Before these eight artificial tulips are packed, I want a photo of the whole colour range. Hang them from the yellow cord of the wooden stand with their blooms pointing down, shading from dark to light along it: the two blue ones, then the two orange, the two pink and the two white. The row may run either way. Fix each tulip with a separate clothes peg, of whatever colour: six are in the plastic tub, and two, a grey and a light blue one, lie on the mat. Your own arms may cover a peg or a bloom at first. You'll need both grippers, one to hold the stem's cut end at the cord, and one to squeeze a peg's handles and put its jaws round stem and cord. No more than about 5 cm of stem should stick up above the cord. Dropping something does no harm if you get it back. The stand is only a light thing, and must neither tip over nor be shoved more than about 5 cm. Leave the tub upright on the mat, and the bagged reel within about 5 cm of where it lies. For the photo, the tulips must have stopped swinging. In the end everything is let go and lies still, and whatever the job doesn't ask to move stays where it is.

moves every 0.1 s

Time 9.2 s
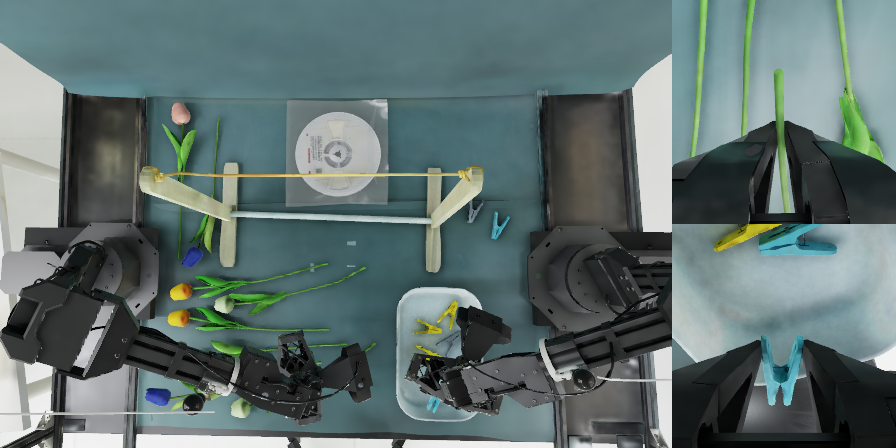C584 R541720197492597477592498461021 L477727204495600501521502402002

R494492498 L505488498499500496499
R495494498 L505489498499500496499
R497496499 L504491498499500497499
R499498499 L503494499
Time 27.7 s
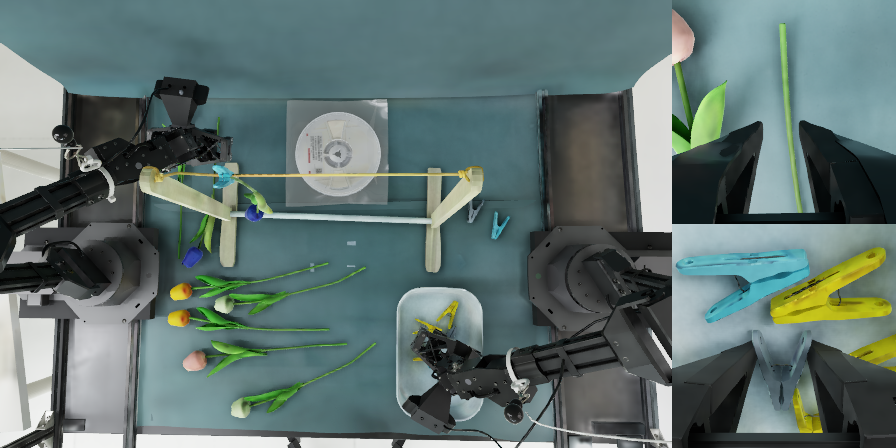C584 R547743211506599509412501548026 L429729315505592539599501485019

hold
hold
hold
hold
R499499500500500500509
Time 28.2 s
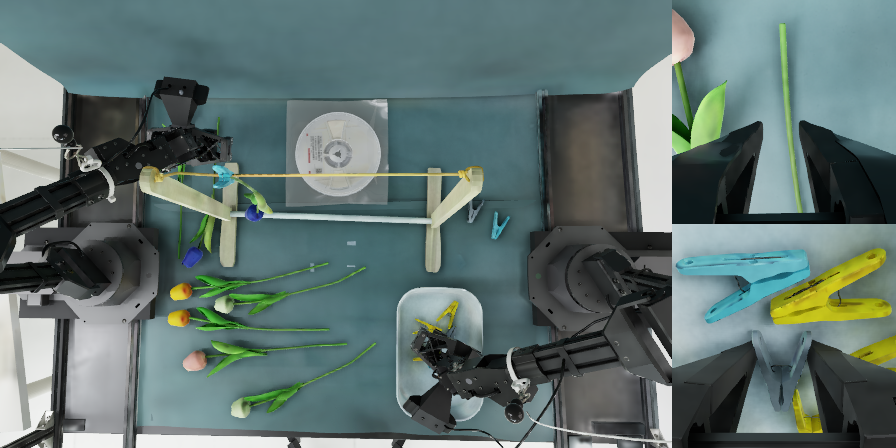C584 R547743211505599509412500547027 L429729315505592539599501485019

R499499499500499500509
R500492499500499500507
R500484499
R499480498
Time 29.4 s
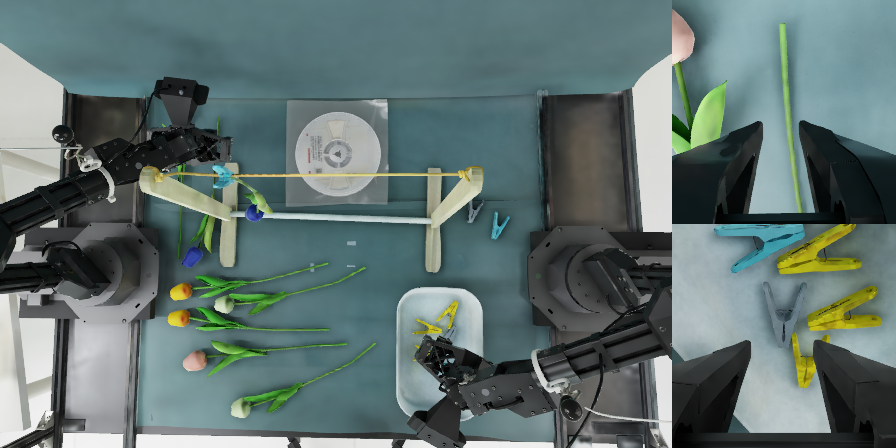C584 R547725209505600507412501547034 L429729315505592539599501485019

R495495495
R496503496
R496507496
R498509497
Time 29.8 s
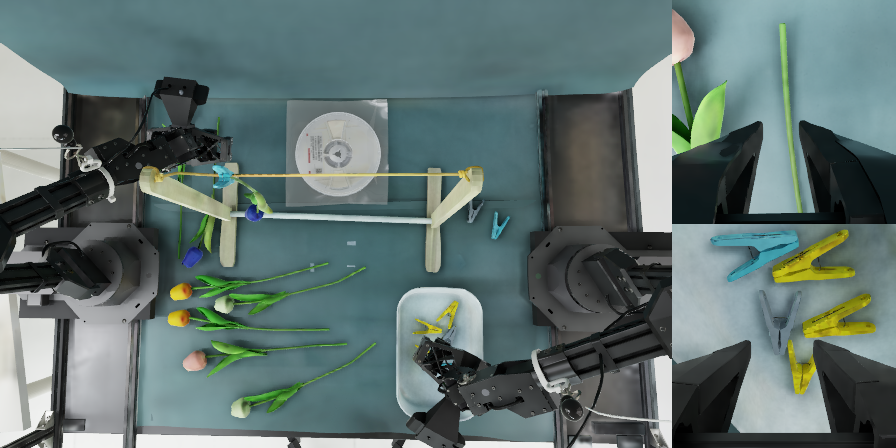C584 R546726209503600505412500547034 L429729315505592539599501485019

R500510499
R500507499
R500504499
R501502499
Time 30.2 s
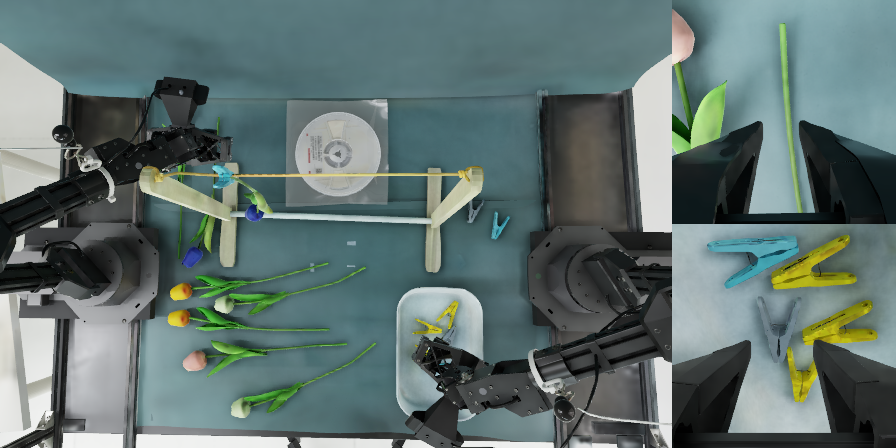C584 R545727209503600505412500547034 L429729315505592539599501485019

R501502499
R501502499
R501502499
hold
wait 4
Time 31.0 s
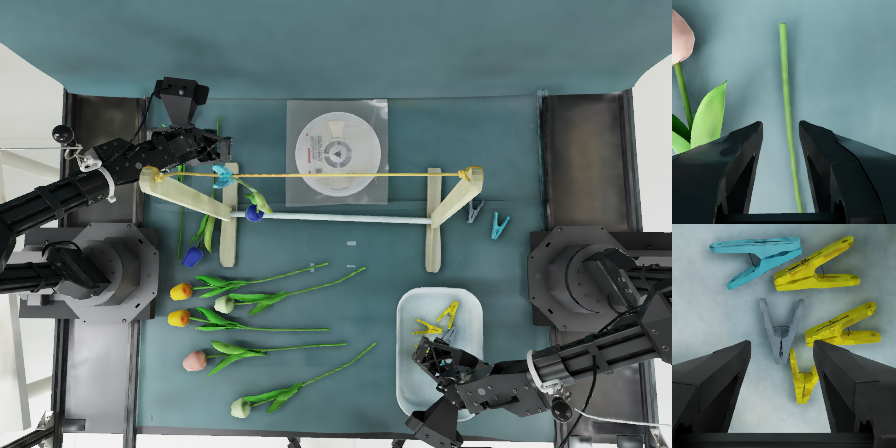C584 R546728208503600505412500547034 L429729315505592539599501485019

R499507500506500498513 L501507506
R500514500511501495513 L502514511500498500500
R499519500514500494508 L503520516500497500500
R497521499513500494500 L505521518501497499500
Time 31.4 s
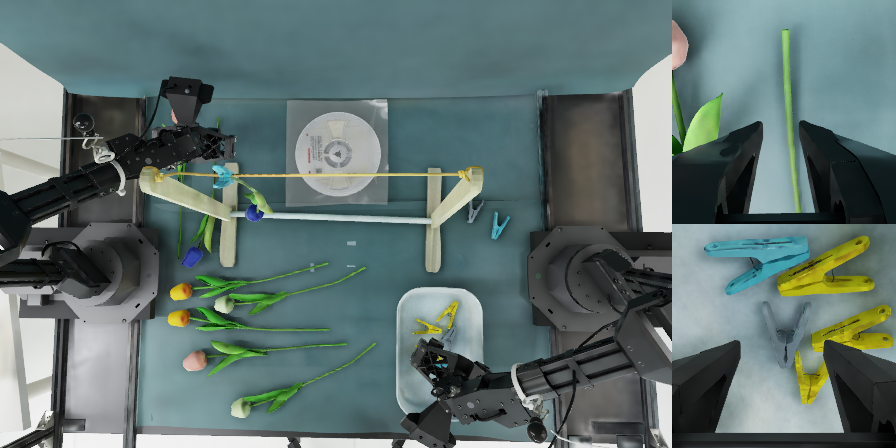C584 R547734209510598518412501547045 L429735318503593538599502487019

R497520500509500496500 L504519515
R496518500505500498500 L504517510
R496513500 L503512507
R496510499 L503509505
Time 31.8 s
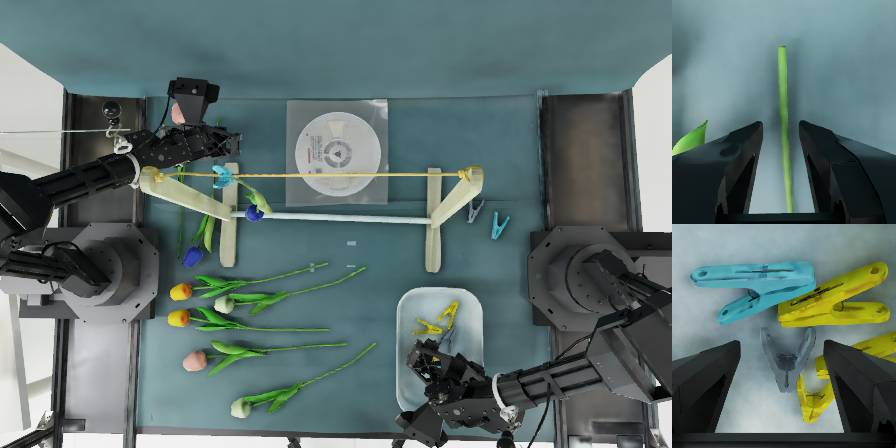C584 R547740209515596524412502547046 L430742320503592538599502487019

R496507499 L501507504
R497505500 L500505503
R498503500 L500503502
R498502500 L500502502
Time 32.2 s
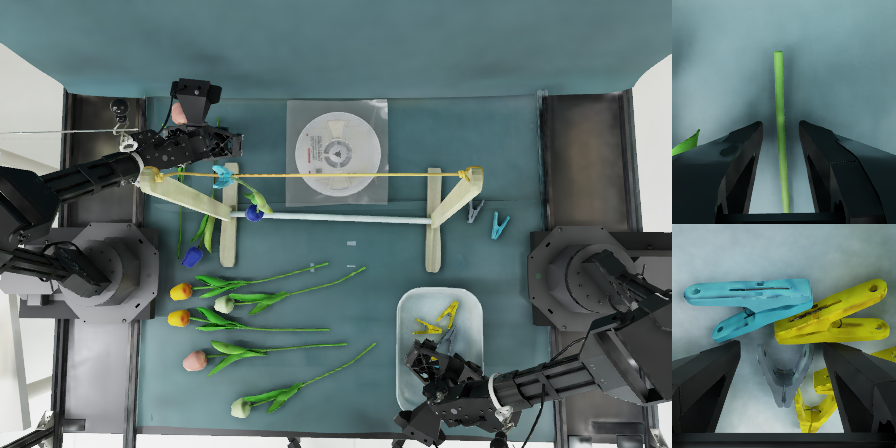C584 R546742208514596524412501547046 L430743321504592539599502487019

R499501501501500501473 L499501502500498500480
R499500501501500501473 L500500501500499500480
R499499501500500501483 L500500501500499500491
hold
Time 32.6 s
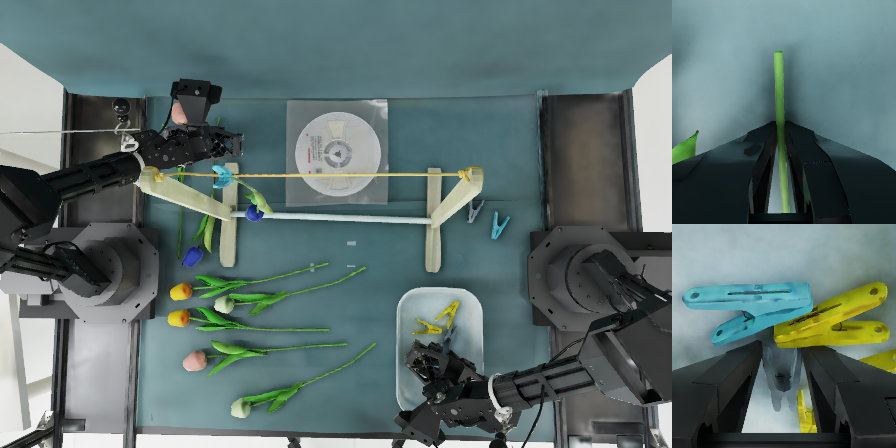C584 R546743208514596524412501547022 L430744321503592539599502488002

hold
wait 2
R500491501 L500493498
R500484501 L499486495
R500465500 L499471488
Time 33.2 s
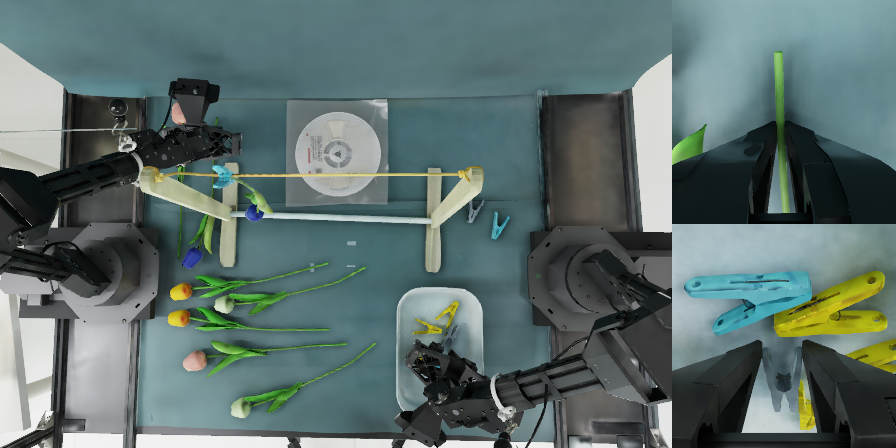C584 R547740209514596525412501547021 L430742320502592538599502490002

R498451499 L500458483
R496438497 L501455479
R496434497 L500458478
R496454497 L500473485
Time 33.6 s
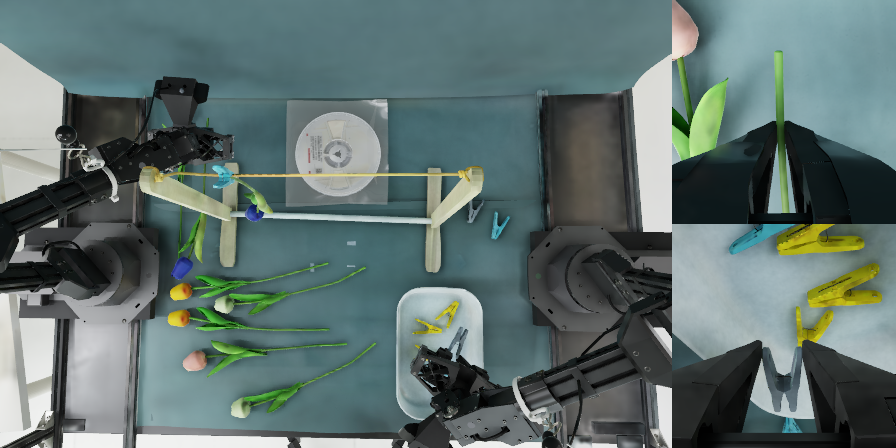C584 R547722209514596525412500547021 L429728315502592539599502490002

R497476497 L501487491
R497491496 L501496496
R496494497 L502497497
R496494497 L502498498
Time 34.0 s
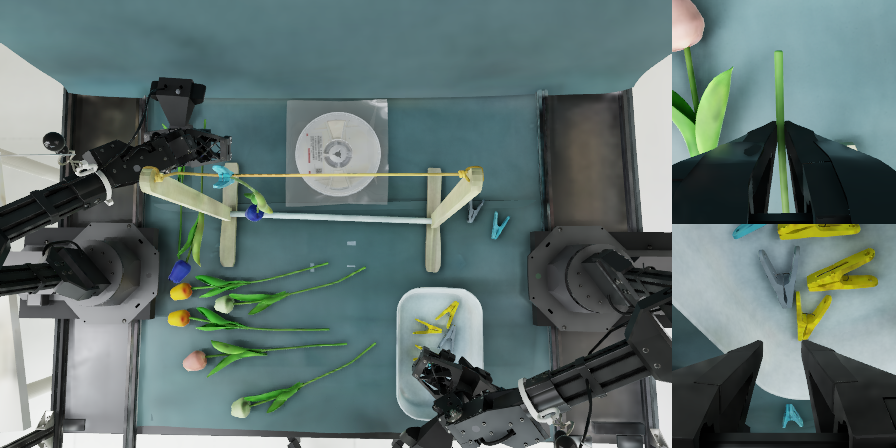C584 R547719209514596525412500547021 L429726314502592538600502490002

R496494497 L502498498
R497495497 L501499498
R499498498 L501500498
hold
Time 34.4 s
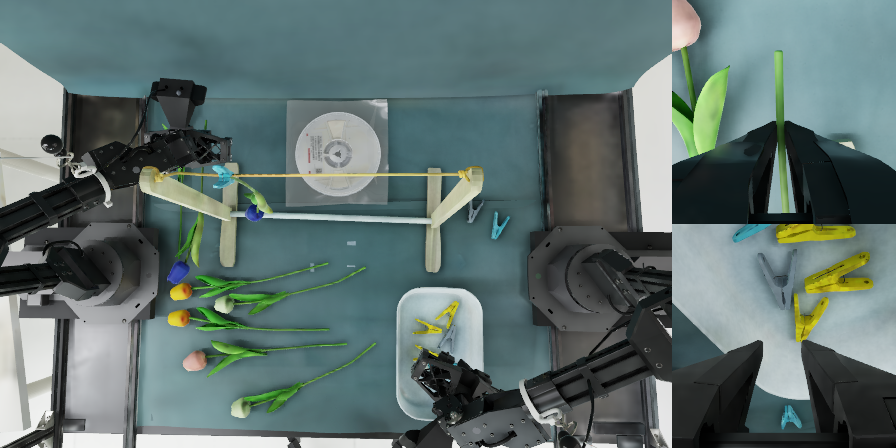C584 R546718208513596524412500547021 L429726313503592539599502489002

hold
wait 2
R499501500495500503500
R499503500490500506500
R501505502486501507518
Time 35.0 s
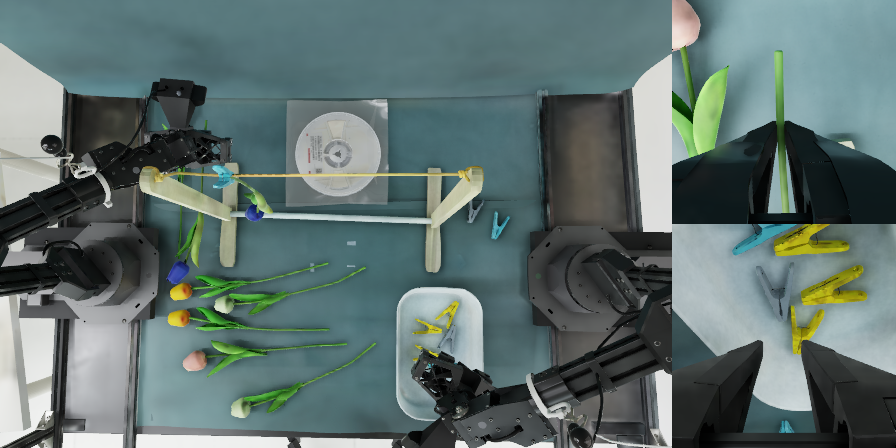C584 R545717207508598516411499546023 L429726313503592539599502489002

R502507504486501506518
R503511503491501504512
R504515503496501501500
R504522502
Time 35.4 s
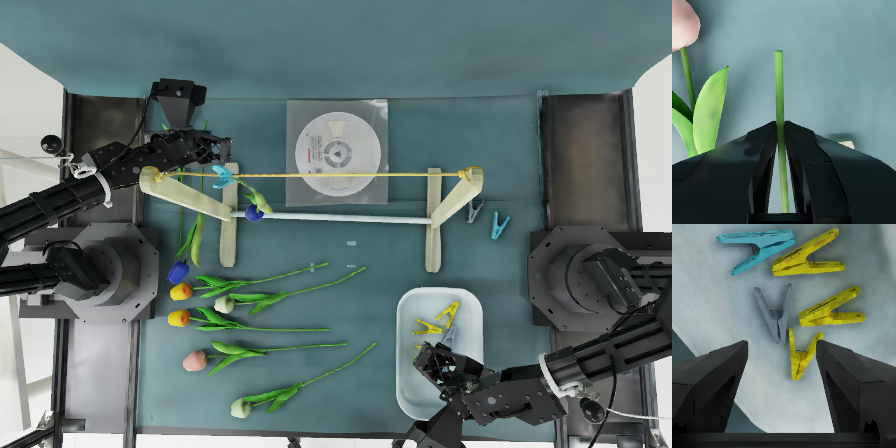C584 R545719207501600505412499547037 L429726313503592539599502489002

R504527503
R504527504
R505525504502501497500
R505518504502501497500
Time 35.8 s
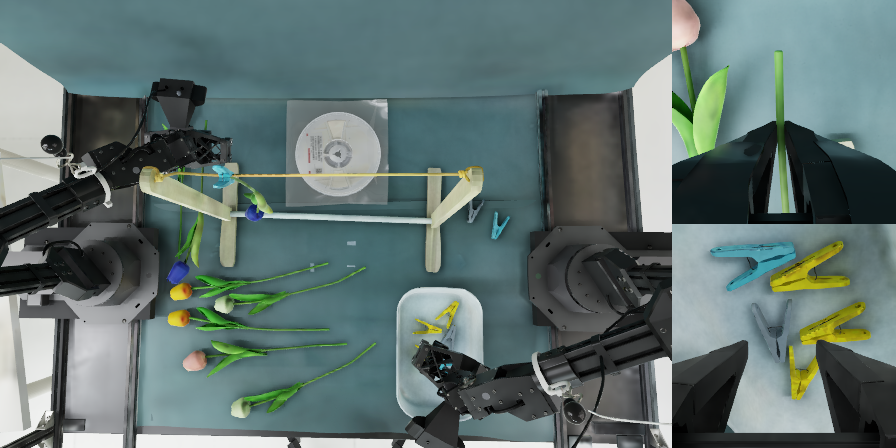C584 R545725207501600505412499547037 L429726313503592539599502489002

R505513504502501497500
R505510504502501498500
R505510504502501498500
R505509504
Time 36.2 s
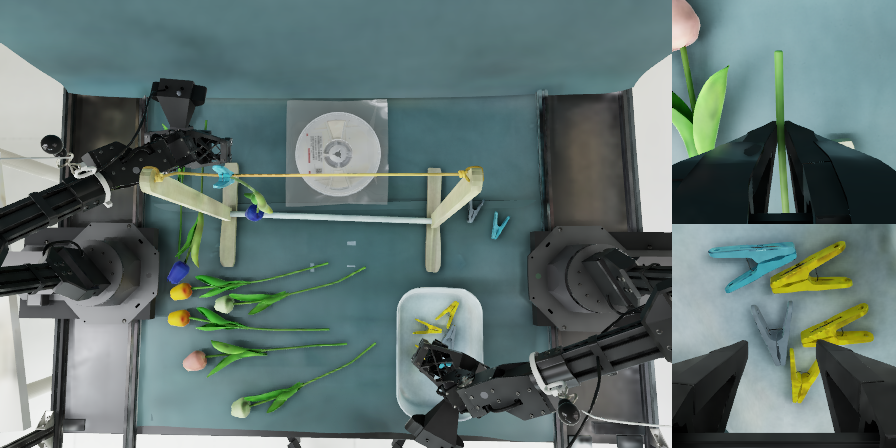C584 R545726208502600505412499547037 L429726313503592539599502489002

R504506503
R503504502
R502502501
hold
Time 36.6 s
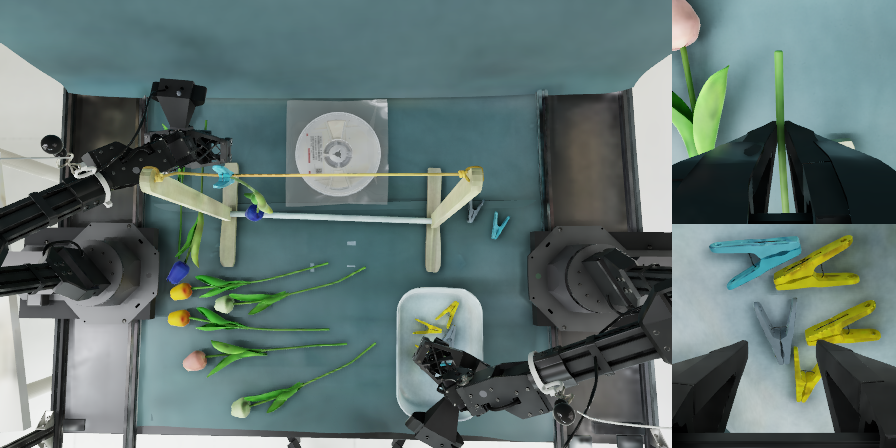C584 R546728208503600506412499547037 L429726313503592539599502489002

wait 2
R501508501505496497507
R503515501511493495507
R502521500513492494505
R500523497513491495500
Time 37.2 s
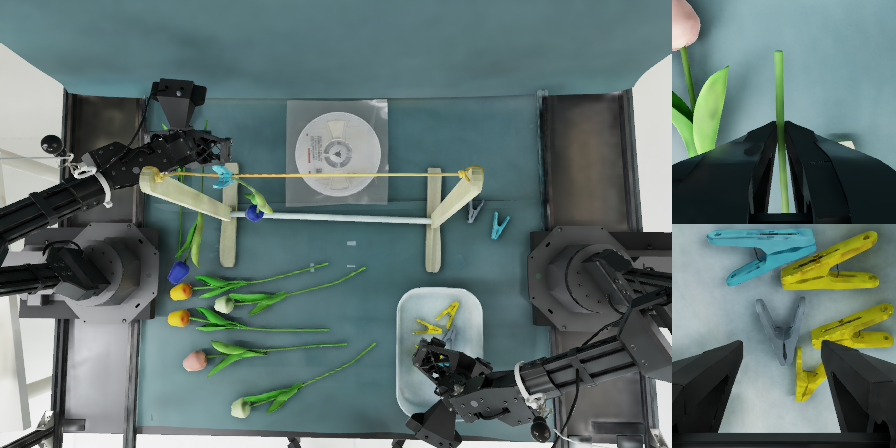C584 R548734210509598519409500541043 L429726313503592539599502489002

R498521497508493497500
R498519497505496498500
R496513496
R496510497
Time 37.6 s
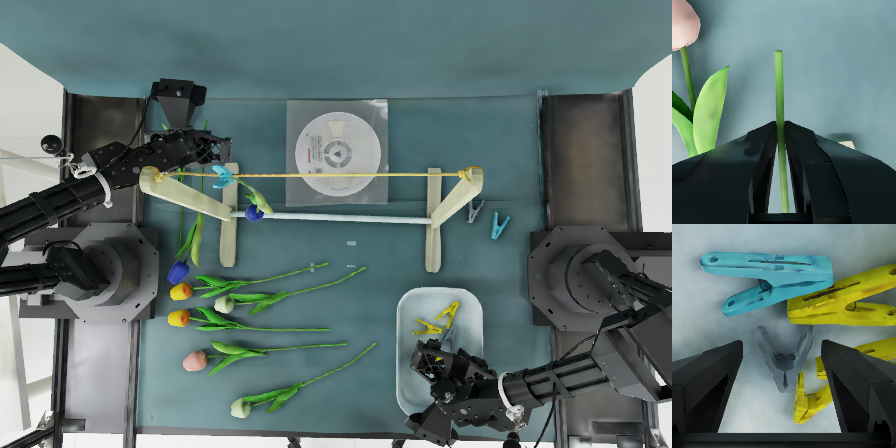C584 R548741210512596526407501538043 L429726313503592539599502489002

R496506496
R497505496
R498504497
R498502497
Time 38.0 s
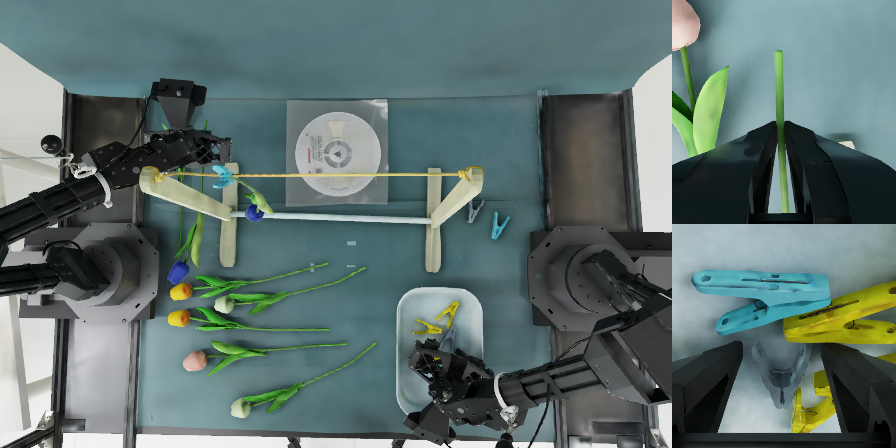C584 R548743210511596526407501538043 L429726313503592539599502489002

R498501498
R498500497
R498499498
R499500498
R499500498
R499500498
R499500498
R499499497
R499500498
R499500498
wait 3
R501499500500499500494
R501499501500500500494
R501499501500500500477
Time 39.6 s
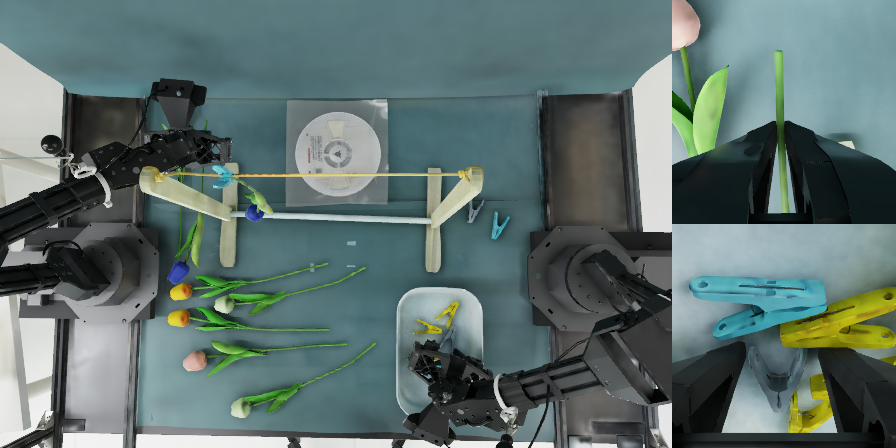C584 R547744209510596526407500537035 L429726313503592539599502489002

R502499501500500499480
R502499502501500499488
R501499502
R501499502
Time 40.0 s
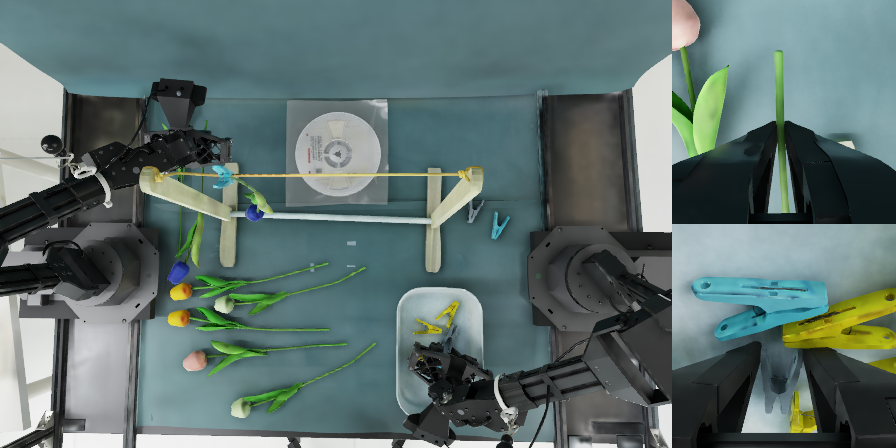C584 R547744209511596526407500537022 L429726313503592539599502489002

R501499502
R500491501
R500484501
R499465500
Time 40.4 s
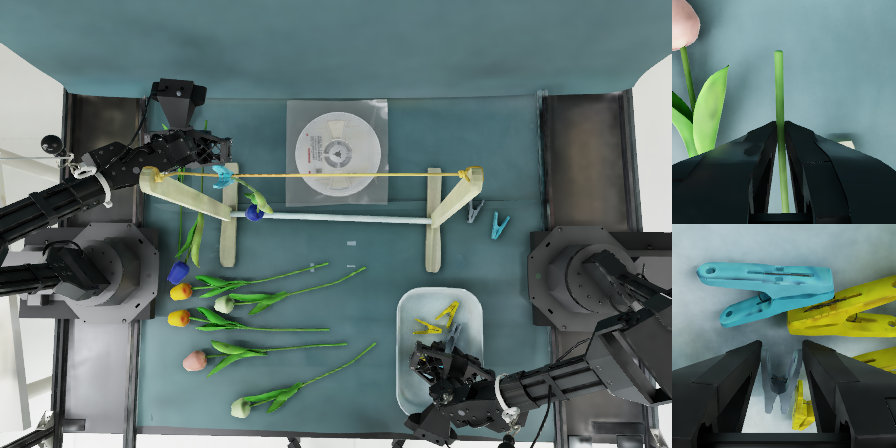C584 R548741210512595527407501537022 L429726313503592539599502489002

R497449499
R497438498
R497434498
R498455499
